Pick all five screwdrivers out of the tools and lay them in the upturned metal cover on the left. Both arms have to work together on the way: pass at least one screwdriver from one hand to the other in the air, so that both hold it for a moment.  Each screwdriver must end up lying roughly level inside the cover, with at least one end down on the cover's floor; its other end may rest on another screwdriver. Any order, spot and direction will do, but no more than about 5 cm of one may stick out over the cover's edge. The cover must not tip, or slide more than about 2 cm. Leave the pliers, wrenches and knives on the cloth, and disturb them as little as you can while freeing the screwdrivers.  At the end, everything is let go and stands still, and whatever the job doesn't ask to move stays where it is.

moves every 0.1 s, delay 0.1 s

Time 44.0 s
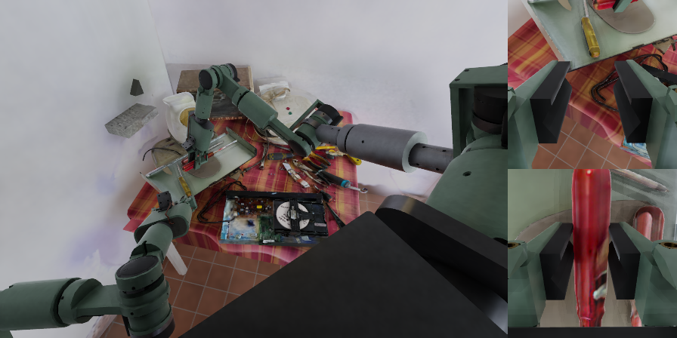C549 R447673401472596497433483573022e534613366 L451645341485564576595489529029e391613268 E468548

R499510500500500500514
R500503500500500500514
R501501500500500500513
R500500500500500500506
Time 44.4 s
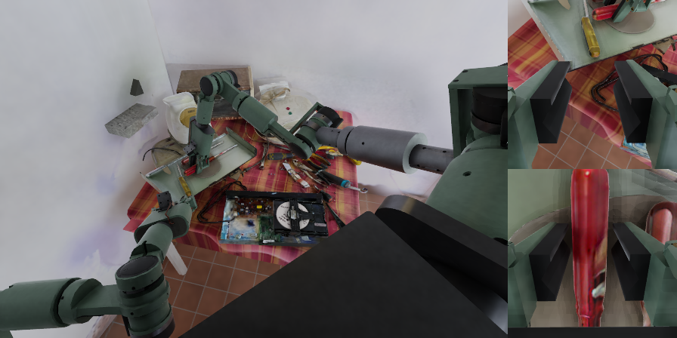C549 R447677401472596496433484573031e535614365 L451645341485564576595489529029e391613268 E468548

hold
hold
R500490500
R500481500
R507472504499503500500
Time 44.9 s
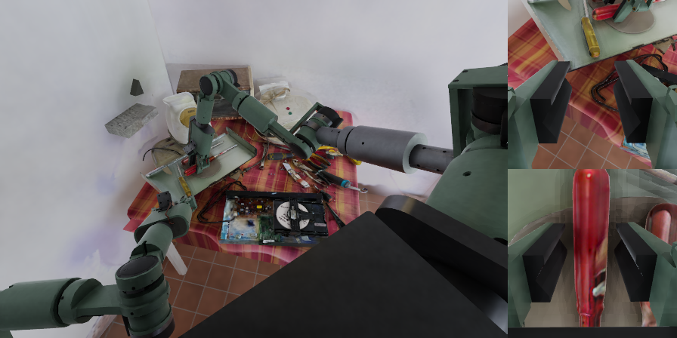C549 R447675400472596496433483572033e535613365 L451645341485564576595489529029e391613268 E468548

R513466508498507499500
R532478519498509499514
R549491528497511499514
R557499531497512498510
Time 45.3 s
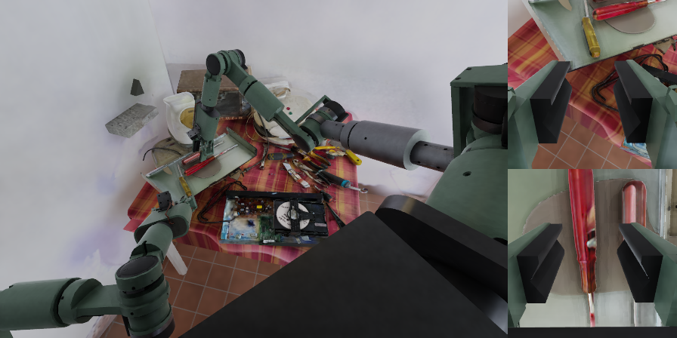C549 R456663406472596497441485579040e539611369 L451645341485564576595489529029e391613268 E468548

R557501531497512498500e531507509
R556501531497512498500e530505509
R556501531497511498500
R556500532497511499500
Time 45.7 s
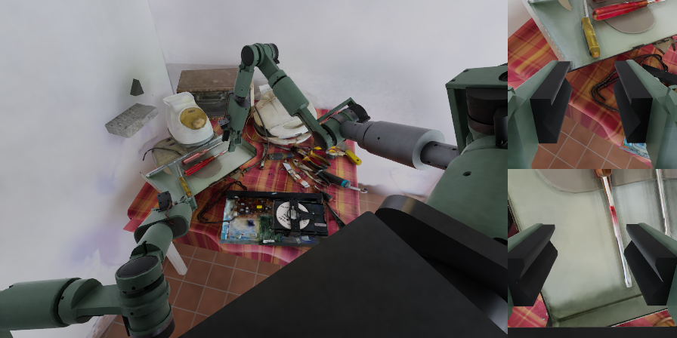C549 R481664419475597497456491589045e554614374 L451645341485564576595489529029e391613268 E468548

R556500531497512499500
R556500531497512498500
R556500531497511498500
R555507530497512499500
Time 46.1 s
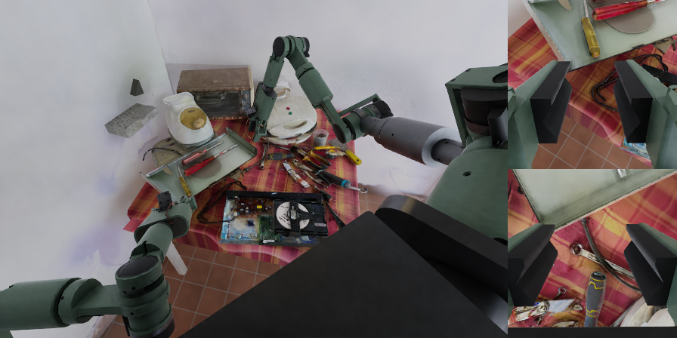C549 R505663433476597497472496596045e568613379 L451645341485564576595489529029e391613268 E468548

R553515529496514498500
R539532521497508499500
R525546514500503500500
R512539505
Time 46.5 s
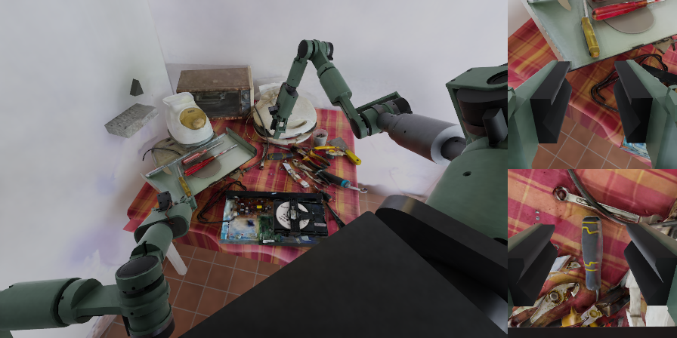C549 R525673443477597497486500599045e578611381 L451645341485564576595489529029e391613268 E468548

R503526500
R500513500
R500503500
hold
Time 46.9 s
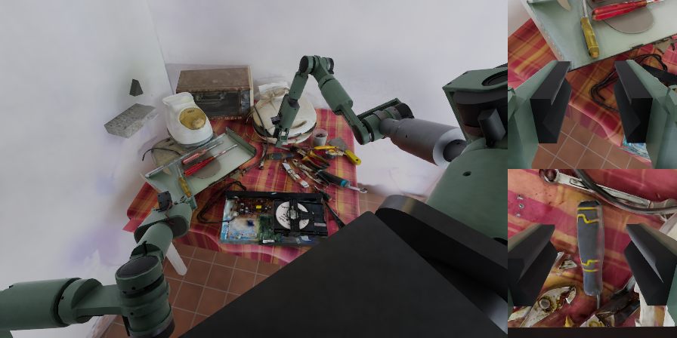C549 R527683444477597497487500599045e580614379 L451645341485564576595489529029e391613268 E468548

hold
R500509500500499500500
R500519500
R500533500499498500500
R500544499499497500500
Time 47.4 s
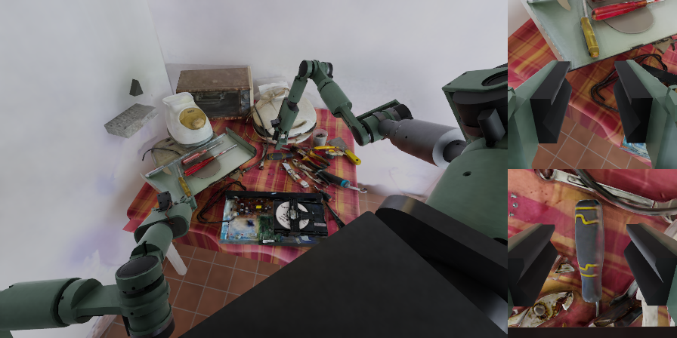C549 R526689444477597496485500599045e579615378 L451645341485564576595489529029e391613268 E468548

R500535499
R500524500
R500519500
R500517500
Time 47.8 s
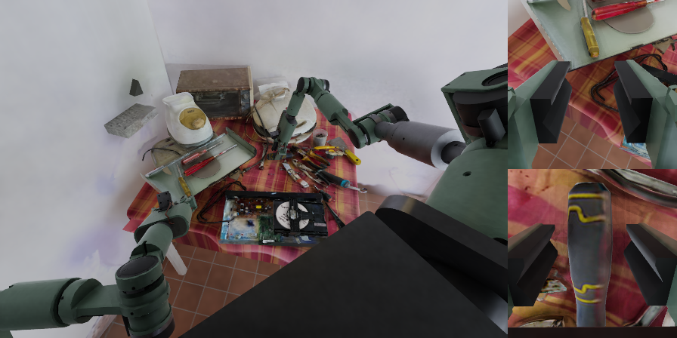C549 R527703444477597495484501599045e577616377 L451645341485564576595489529029e391613268 E468548

R499509500500499500460
R499502500500499500460
R500500500500500500466
R500500500500500500469
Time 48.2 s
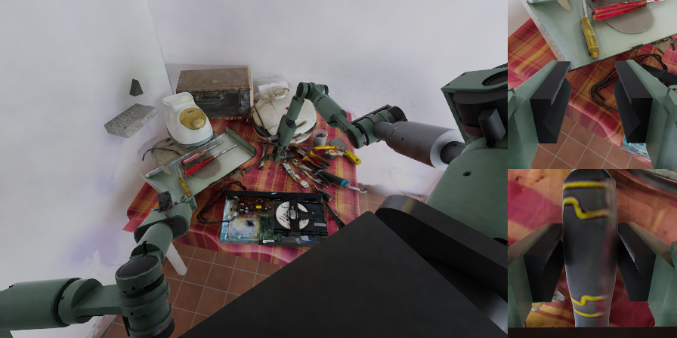C549 R527707444478597495483501599032e576616377 L451645341485564576595489529029e391613268 E468548

R500500500500500500469
R500500500500500500469
R500494500500500504490
R500488500499500508490
R498486499498500511490
R496484500497501512490
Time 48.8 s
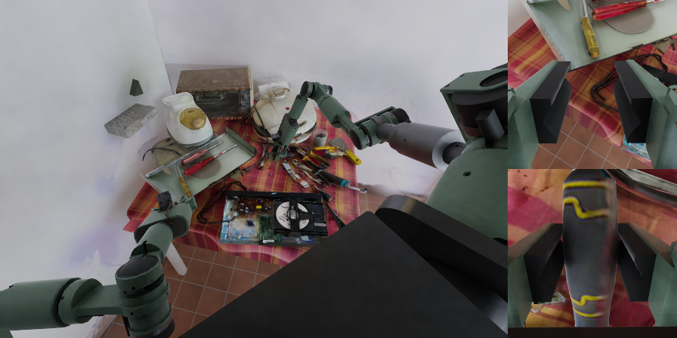C549 R526704443470595494482501598032e579617376 L451645341485564576595489529029e391613268 E468548

R486490497498501507490
R476496495
R471498494
R471496495
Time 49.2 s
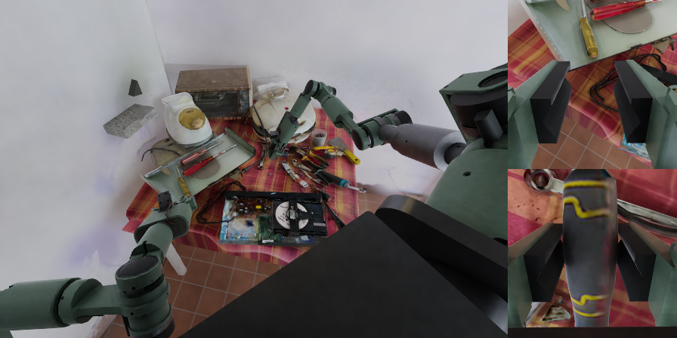C549 R520701442462592492483501599032e579617376 L451645341485564576595489529029e391613268 E468548

R483483497
R494470499
R499458500501496499490
R500450500501493498490
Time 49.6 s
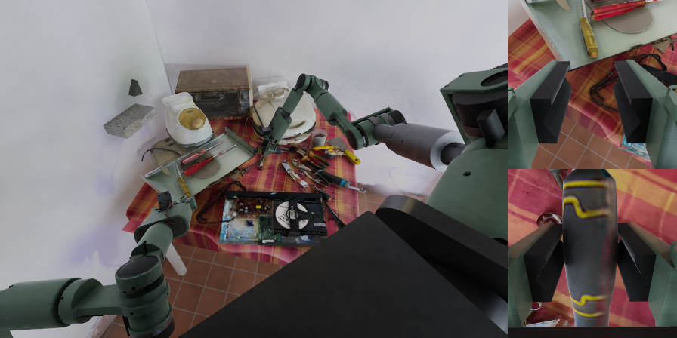C549 R513692441462592492481501598032e575616377 L451645341485564576595489529029e391613268 E468548

R499442500501492498490
R498438499502491497490
R482455484502490497490
R465474470502489497490
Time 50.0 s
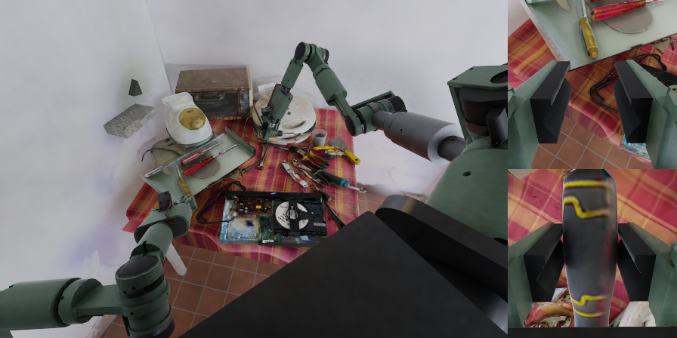C549 R511668440467594489469500595032e573610382 L451645341485564576595489529029e391613268 E468548

R456488460501490497490
R454496458501491498490
R453499457502490498490
R453499457502490497490
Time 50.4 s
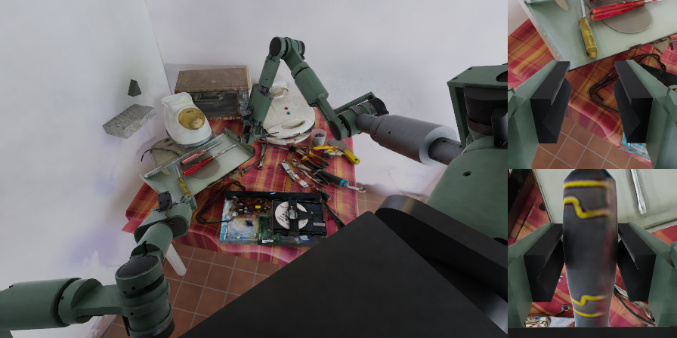C549 R493663423472595487455499589032e561611379 L451645341485564576595489529029e391613268 E468548

R453498457501491497490
R453497458501491498490
R453497457501490498490
R453498457501490498490
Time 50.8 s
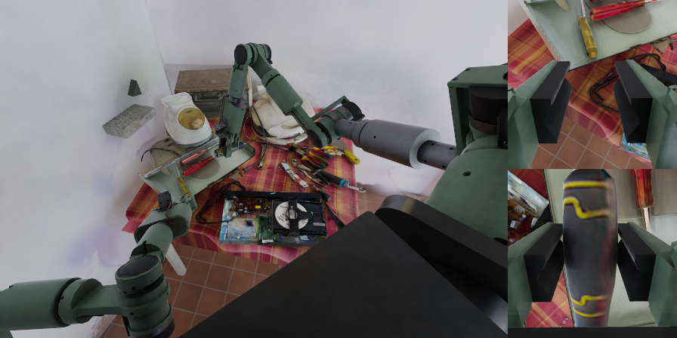C549 R473662405478596485443500582032e546612372 L451645341485564576595489529029e391613268 E468548

R456505460502491498490
R460511464502492497490
R476516478500495498490e477500482
R490519490e491506486
